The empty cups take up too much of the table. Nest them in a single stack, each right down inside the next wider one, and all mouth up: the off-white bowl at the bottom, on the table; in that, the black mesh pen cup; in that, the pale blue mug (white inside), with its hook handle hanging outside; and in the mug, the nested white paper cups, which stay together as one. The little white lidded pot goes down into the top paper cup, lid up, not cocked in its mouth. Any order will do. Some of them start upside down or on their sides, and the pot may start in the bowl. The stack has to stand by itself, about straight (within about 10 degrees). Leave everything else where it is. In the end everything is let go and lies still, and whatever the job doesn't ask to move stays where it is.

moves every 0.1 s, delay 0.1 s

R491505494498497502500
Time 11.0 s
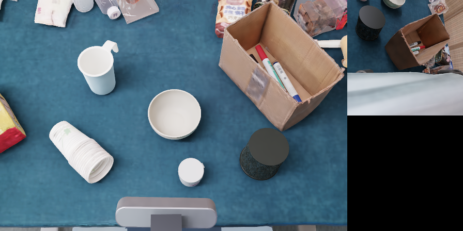C565 R598657328448572547503447585103e619592250 L400661326549579538503455589103e380589255

R482509489495495504500
R475514486493493505500
R472515485492493505500
R470515485492493505500
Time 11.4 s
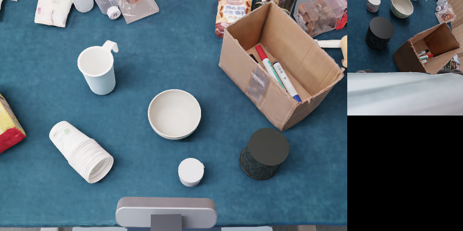C565 R589661323440572536499455589103e619592250 L400661326549579538503455589103e380589255

R482509491495496503500
R481510494494497503500
R473514493491496504500
R468516491490496504500
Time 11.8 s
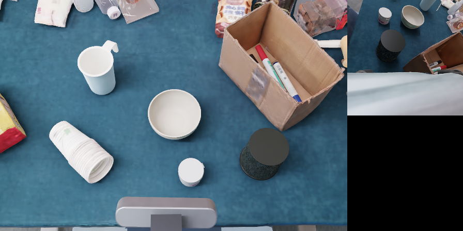C565 R579666320434571525496464593103e619592252 L400661326549579538503455589103e380589255

R480510494493498502500
R479510498492499503500
R473514500490500502500
R467515500488500503500
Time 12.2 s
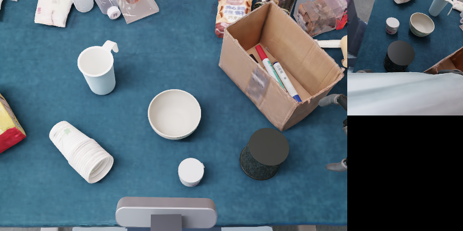C565 R569671318432572515494475597103e619592255 L400661326549579538503455589103e380589255

R478509500492500503500
R481509502493501502500
R479512503491502501500
R476511503491501502500
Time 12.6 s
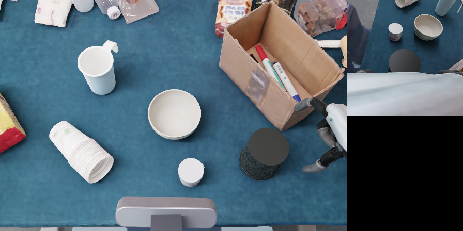C565 R560676319431572506496487599103e618595260 L400661326549579538503455589103e380589255

R482510502493501501500
R485507502494501501500
R488507501496501501500
R492507501497501501500
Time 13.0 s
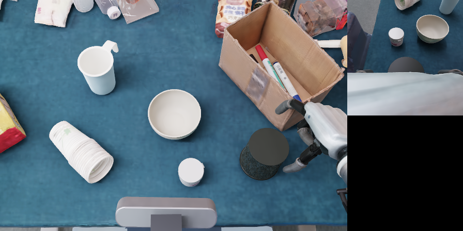C565 R554679320430572501497495600103e617598265 L400661326549579538503455589103e380589255

R494506501
R495505501498500501500
R495506501
R496506501498501500500
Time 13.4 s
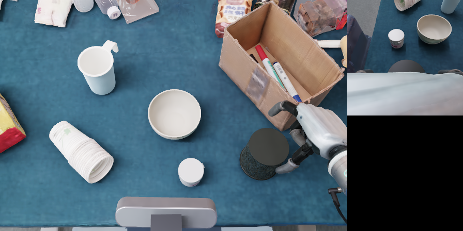C565 R552682320429571500498498600103e616601267 L400661326549579538503455589103e380589255

R495505501
R497502501
hold
hold
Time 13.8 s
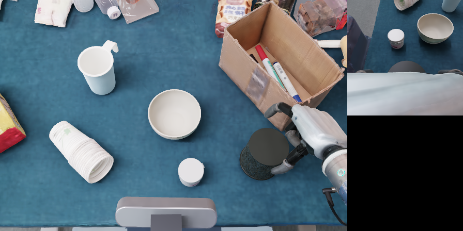C565 R550683320429571499499500600103e615603268 L400661326549579538503455589103e380589255

hold
R501510502
R502520502
R500523500
R499523498
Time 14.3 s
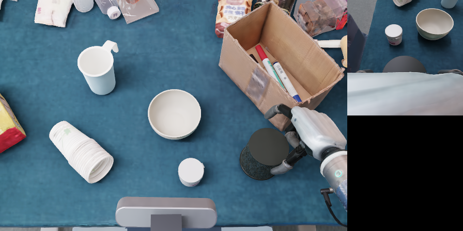C565 R551688321430571500499499600103e615606268 L400661326549579538503455589103e380589255

R498513498
R498504498
R499500499500499500460
R499500499499499500460
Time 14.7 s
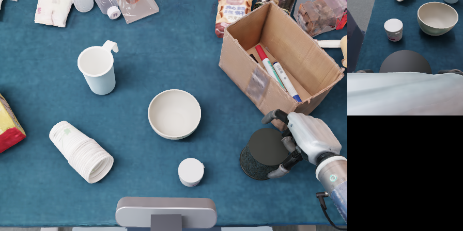C565 R551693321429571500499499600082e614610268 L400661326549579538503455589103e380589255

R500501499499500500460
R500501500500500500460
R500501500500500500460
R500491499500500501490
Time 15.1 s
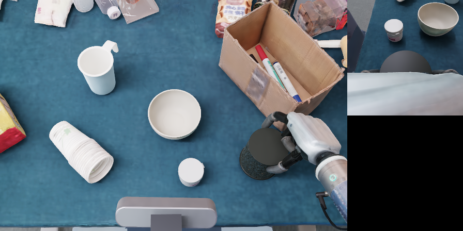C565 R551693321429571499499500600082e614609267 L400661326549579538503455589103e380589255

R499481499499500503490
R496480498500500511490
R494484498500499517490
R495490495500498516490
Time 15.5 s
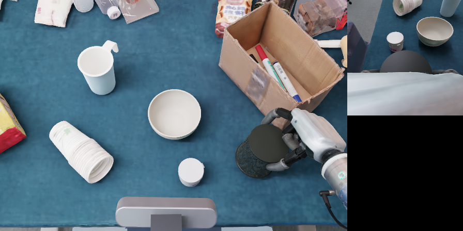C565 R549686320419558499500501600082e616605266 L400661326549579538503455589103e380589255

R494492495500498516490
R492493495499498517490
R492494495500498517490
R490494496499498518490
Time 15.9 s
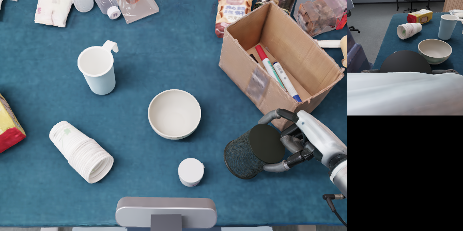C565 R546682318406534498498502600082e616605263 L400661326549579538503455589103e380589255

R489493497499499518490
R488492500499499517490
R487492500497498518490
R486492502496498518490 L510499500501502497500
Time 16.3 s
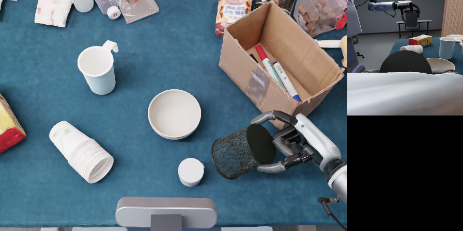C565 R542680318400506496497507600082e615610264 L400661326549579538503455589103e380589256

R485492502496498517490 L519498501501504494500
R486492503496498515490 L529496502502506491500
R487493504496498513490 L535495502503507489500
R488494504497499511490 L532496502502507490500
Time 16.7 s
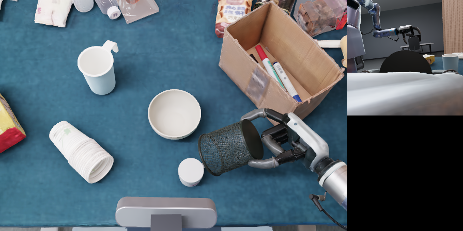C565 R537677319402483496493514599082e612615267 L410660327560571536504452588103e380592257

R488494503497498511490 L531496502502507491500
R487493504496498512490 L534495502502507490500
R488494505496498511490 L533495502502506490500
R487494505495498511490 L533495502503506490500
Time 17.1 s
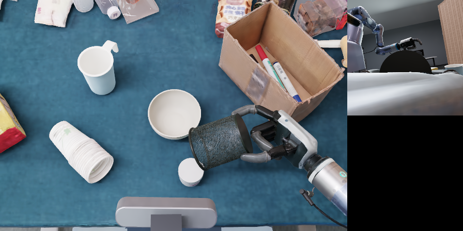C565 R533675321406466496489519598082e609619271 L423658327573561531505450586103e380597259

R486494506495498511490 L535495502503507489500
R487494506495498511490 L533495502503507490500
R487494506495498511490 L532495503503507490500
R485493507494498511490 L534494503503508489500
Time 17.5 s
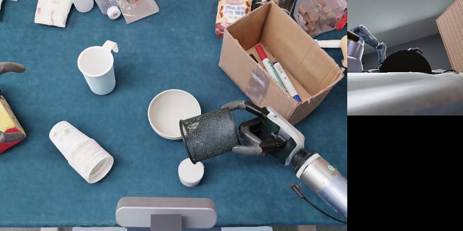C565 R528673324413451498484526595082e606622275 L436657328584548526505446584103e381604262

R486493506495497510490 L532495502502507490500
R487494508494497510490 L532495502502506490500
R485494509493497511490 L535495502503507490500
R485494508494497510490 L533495502503507490500
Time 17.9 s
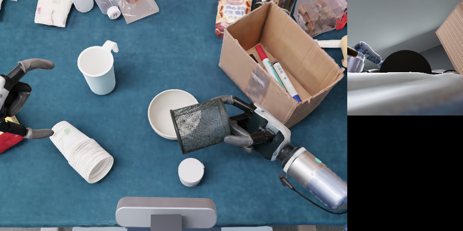C565 R523671327422437502476532592082e602624279 L450655328592534518505443582103e384612266

R485495509494497509490 L532495503503507490500
R484494510493497510490 L534495503503507490500
R484494509493497509490 L534496502503507490500
R485494510493497509490 L534497503502506490500
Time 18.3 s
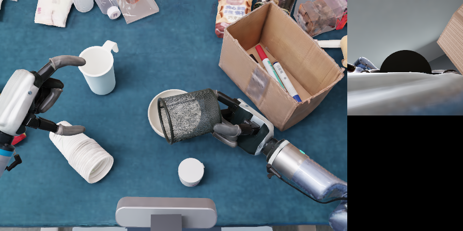C565 R517669331431427506468538587082e598627283 L464653329598519509505439579103e389622271

R486494510493497509490 L532497503502506491500
R487495509495498508490 L529497503502505492500
R490496506497498505490 L520498502502503495500
R490495507495498506490 L516499502501503496500
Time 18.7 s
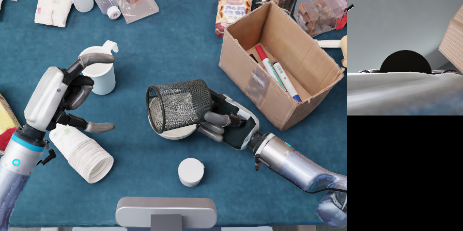C565 R513668335439421511461542582082e593628287 L475652330600509503503437578103e396630275

R489495508494497507490 L513500503501502497500
R489496507496497506490 L512501503501501498500
R490496505497498505490 L509501502501501498500
R492495504497498504490 L507501502
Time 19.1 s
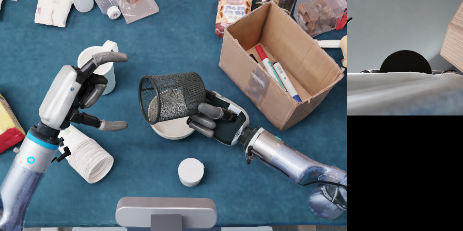C565 R509667338446417516455545577082e590629289 L480653331600505501503436577103e399633277

R493496504498498504490 L504500501
R494497504498499503490
R493496503498499504490
R494496504497498504490
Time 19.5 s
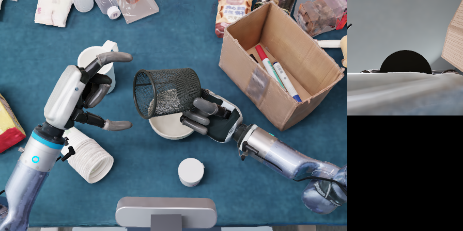C565 R507666340450416519451546574082e588630291 L481653331600504500502436577103e400634277

R496497502
R498497500
R499498499
R499498499
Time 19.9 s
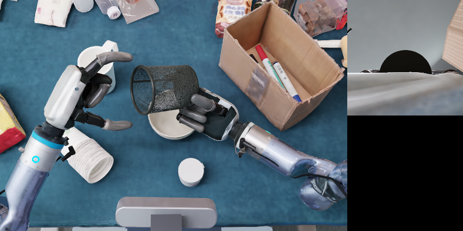C565 R506665340451415519449546573082e587630291 L481653331600504501502436577103e401634277

R499498499
R499498499
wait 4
L506503503
L511506505
L511507504499501500500
L506504502
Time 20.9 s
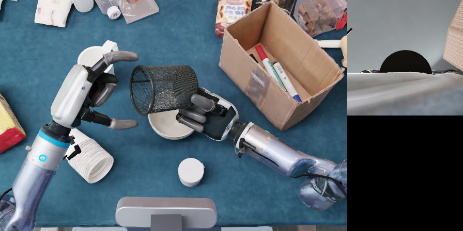C565 R506665340451415519449546573082e587630291 L484654332600504500503436577103e402636278

L504503502
L505503503
L506503503
L506503502
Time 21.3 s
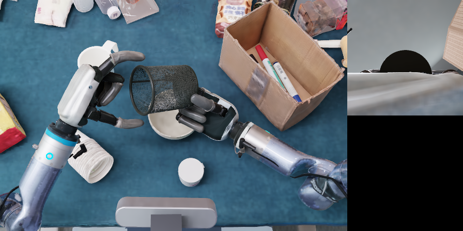C565 R506665340451415519449546573082e587630291 L486655333600504500503436577103e404637279

L506503502
L506503502
L503502501500500500460
L500501501500500500460
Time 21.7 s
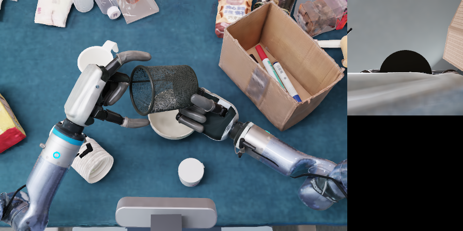C565 R506665340451415519449546573082e587630291 L489656334600504500503436577094e406638279

L499500501500499500460
L499500501500499500460
L499500501500500500460
hold
